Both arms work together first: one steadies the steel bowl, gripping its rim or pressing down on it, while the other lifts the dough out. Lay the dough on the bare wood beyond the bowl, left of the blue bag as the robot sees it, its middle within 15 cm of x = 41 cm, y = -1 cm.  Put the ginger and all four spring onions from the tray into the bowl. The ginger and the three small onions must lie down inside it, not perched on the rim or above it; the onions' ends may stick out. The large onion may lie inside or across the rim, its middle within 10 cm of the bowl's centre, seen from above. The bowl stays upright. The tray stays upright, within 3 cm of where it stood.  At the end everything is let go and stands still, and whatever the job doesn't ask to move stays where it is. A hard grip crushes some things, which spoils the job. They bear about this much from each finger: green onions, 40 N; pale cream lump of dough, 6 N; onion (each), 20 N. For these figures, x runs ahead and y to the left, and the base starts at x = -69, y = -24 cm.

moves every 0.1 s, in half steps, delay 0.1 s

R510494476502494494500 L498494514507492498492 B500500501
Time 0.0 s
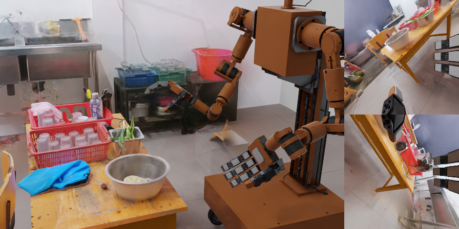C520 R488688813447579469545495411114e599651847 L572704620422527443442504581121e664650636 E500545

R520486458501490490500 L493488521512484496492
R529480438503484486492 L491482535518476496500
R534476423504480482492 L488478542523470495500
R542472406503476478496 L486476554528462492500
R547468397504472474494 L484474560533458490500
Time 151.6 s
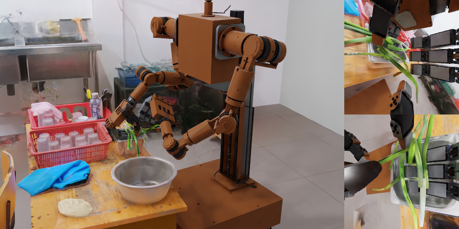C520 R455700725579561502549437440012e522649802 L478694744452587514424451544027e562652663 E500545

L497500498500500500496
L498502503500500500495
L497504505500500500496
L496504507500500500495
L498502508
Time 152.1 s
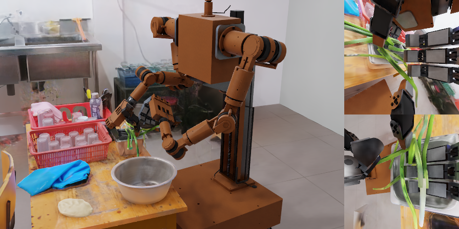C520 R455700725579561501549437440012e522649802 L477694743452587514424452544014e561652663 E500545

L498502508
L497502505500500500496
L498502503500500500495
hold
L499502502
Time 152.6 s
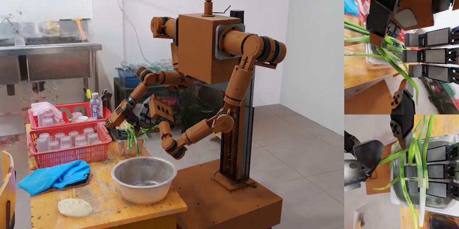C520 R455700725579561501549437440012e522649802 L476695745452587514424452544007e560651664 E500545

hold
hold
hold
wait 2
L500500500500500500495
L500500500500500500495
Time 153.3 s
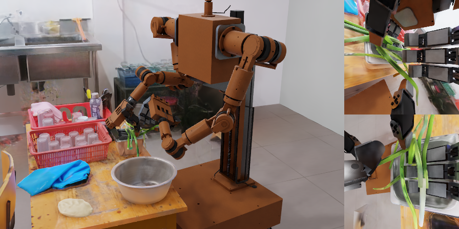C520 R455700725579561501549437440012e522649802 L476695745452587514424452544000e559651665 E500545

hold
hold
hold
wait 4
L504494498500500500507
L506490497
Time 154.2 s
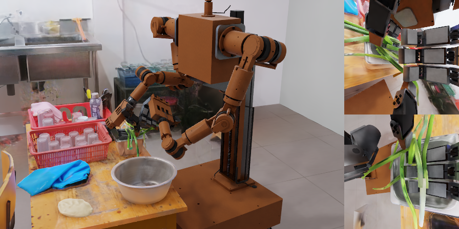C520 R455700725579561501549437440012e522649802 L476694745452587513424452544000e560651664 E500545

L508488498
L511488497
L509492496500500500514
L506498497500500500506
L505502499500500500507
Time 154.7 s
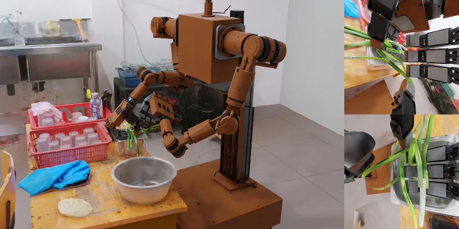C520 R455700725579561501549437440012e522649802 L478691744452587513424451543006e564653663 E500545

L504504498500500500518
L504502498500500500518
L503502499500500500515
L501504498500500500505
L499506495
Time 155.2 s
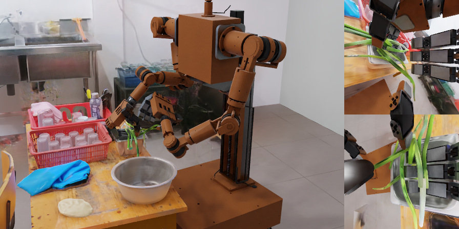C520 R455700725579561501549437440012e522649802 L479691743452587513424451543036e564653662 E500545

L491510492
L483512490
L480512491
L481512489
L488510493
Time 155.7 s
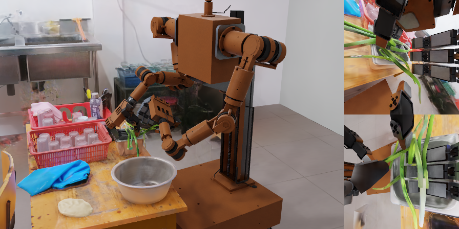C520 R455700725579561501549437440012e522649802 L476695741452587514424452544036e560651663 E500545

L492504498
L495502504500500500495
L498502508500500500495
L497502510500500500493
L495502509500500500493
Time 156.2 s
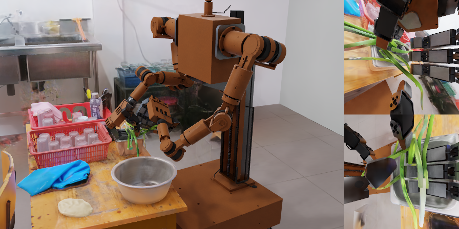C520 R455700725579561501549437440012e522649802 L474696742452587514424452544026e556649664 E500545

L496502507500500500496
L496500507500500500493
L497502505500500500496
L497502505
L498502503
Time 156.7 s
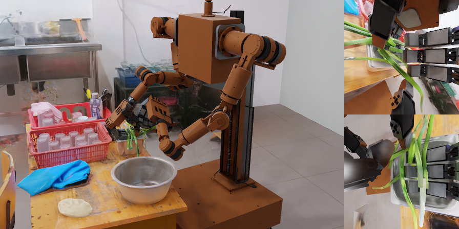C520 R455700725579561501549437440012e522649802 L473696744453587514424452544009e555648665 E500545

L498500503
hold
hold
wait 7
R500498500
R500494500
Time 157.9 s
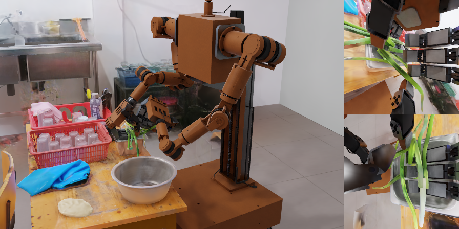C520 R455700725579561501549437440012e521649803 L473696744453587514424452544009e554648665 E500545

R499494502e469520517
R498496499e458526524
R497498501
R497496501
R498494499e463518516
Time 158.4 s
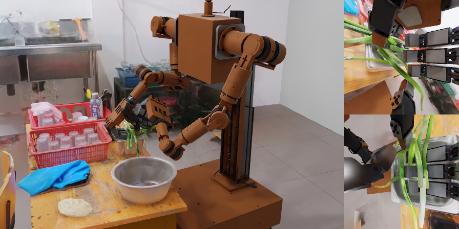C520 R455699726579561502549437439012e516652805 L473696744453587514424452544009e554648665 E500545

R498496499e453522521
R496498502
hold
R501496498e464512514
R501496498e452516519
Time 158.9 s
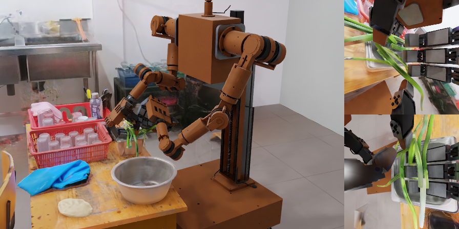C520 R455698725579561501549437439012e510654808 L473696744453587514424452544009e554648665 E500545

R496496502
R497496501
R498496499
Re463508511
Re463508511
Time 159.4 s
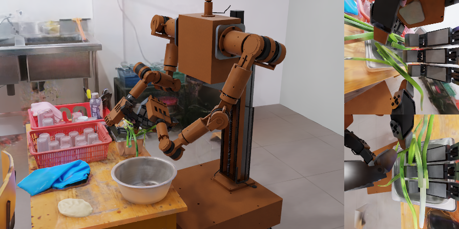C520 R454697725579561501549437439012e504656810 L473696744453587514424452544009e554648665 E500545

hold
hold
hold
hold
hold
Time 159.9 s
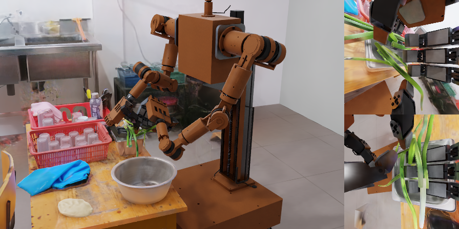C520 R454697725579561502549437440012e500657811 L473696744453587514424452544009e554648665 E500545

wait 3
L500498500
L502494501
L503494502
Re474504508 L502492501
Re467506509 L508492507
L513494514
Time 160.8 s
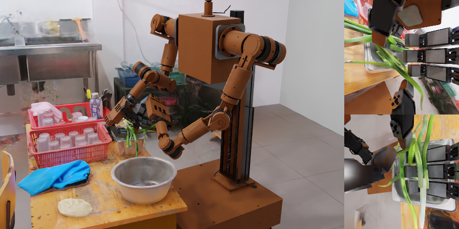C520 R454697725579561501549437439012e497657812 L473694744452587513424451543009e556649665 E500545

L520496521
L524496526
Re473504507 L529496526
Re470504508 L529496526
R500502500 L526494515
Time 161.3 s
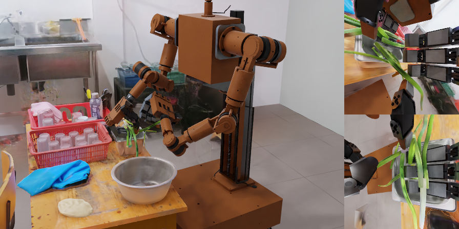C520 R454697725579561502549437439012e495658813 L479692750452587513424451543009e564653666 E500545

R503506499 L523492504
R502510501 L527484485
R502512501 L531476470
R504512500e478504510 L529478461
R504512500e475504511 L527480460
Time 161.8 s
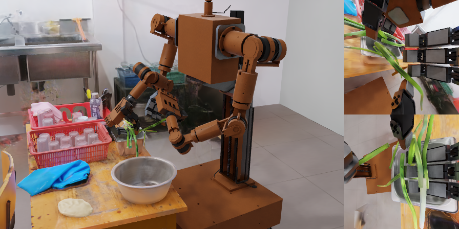C520 R455698725579561501549437440012e494658814 L486688747452587514424451544009e573656663 E500545

R502508501 L517486475
R499504502 L508494491
L503498495
hold
hold
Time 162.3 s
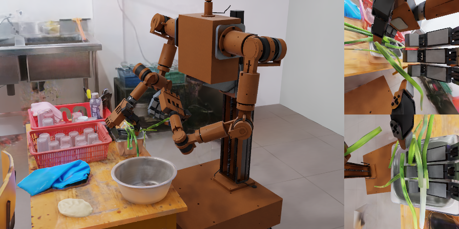C520 R455699725579561502549437440012e492658815 L489686743452587513424452544009e578657659 E500545

hold
hold
hold
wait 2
L508494479500498500500
L513488457498494499500
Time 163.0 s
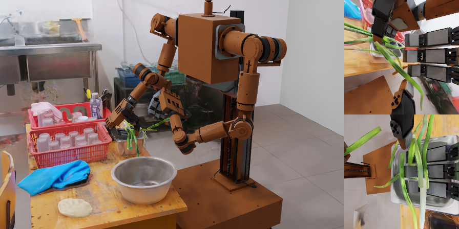C520 R455699725579561501549437440012e491658815 L490685742452587513424452544009e580657658 E500545

L520482433499490497500
L525480417499488497500
L527480409498486496500
L530478404499486495500
L525480404499484495500
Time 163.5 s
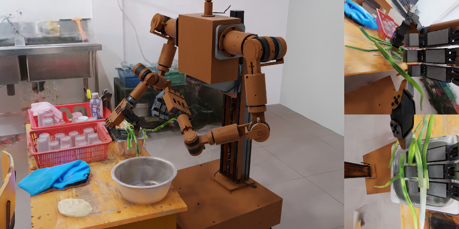C520 R455699725579561501549437440012e491658815 L496680722454588508419454536009e594657647 E500545

L518482409497482494500e563492474
L499480401497480494500e548492477
L482480395497476494500
L464480390498474492500
L453480385496472491500
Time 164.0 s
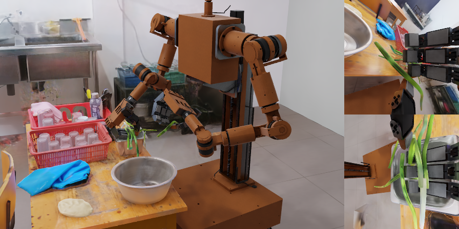C520 R455699725579561502549437440012e491658815 L494673693460592497410461518009e606654637 E500545

L446484381496472491500
L442486381496472491500
L444494385495472493500
L448504387497472494500e481502493
L445526383498470492500e471506502
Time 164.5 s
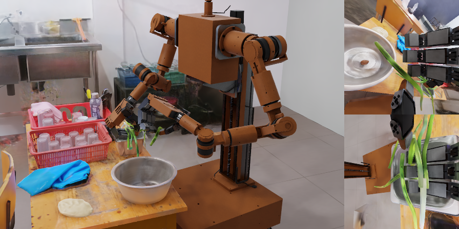C520 R455699725579561502549437440012e491658815 L480671661471594484405470495009e604653630 E500545

L441544378496468491500
L451552405496476491500
L463556432499482495500
L482558467499490497500
L497558494
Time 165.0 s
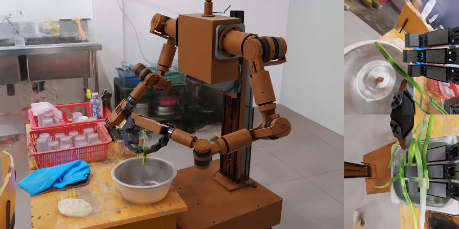C520 R455699725579561502549437440012e491658815 L468683639480595476406475476009e597654631 E500545

L500562500
L499566502
L501564503
L501562503
L501554503e471506518
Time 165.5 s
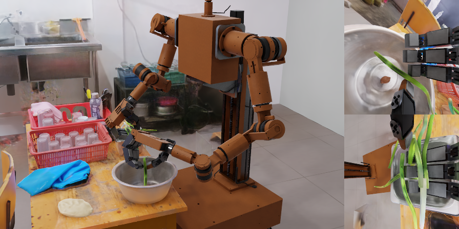C520 R455699725579561502549437440012e491658815 L469702638481595476406475476009e591655636 E500545

L499540502e470504515
L499524502
L498510499
hold
hold
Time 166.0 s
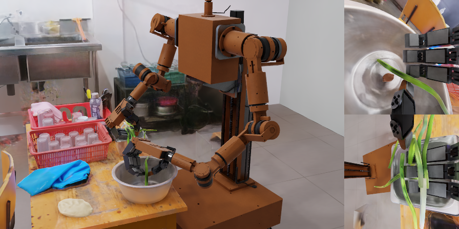C520 R455699725579561502549437440012e491658815 L469708639481595477406476476009e587656638 E500545

hold
hold
L499502502500502500505
L499502502500502500505
L500500500500500500510
L500502500500500500511
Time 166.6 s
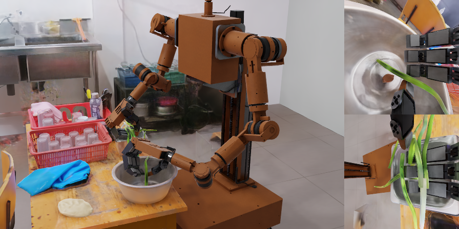C520 R455699725579561502549437440012e491658815 L469708639481595477406475476022e587656638 E500545

L500504500501500498509
L500500500500502500510
L502498501
L502496501
L507488504
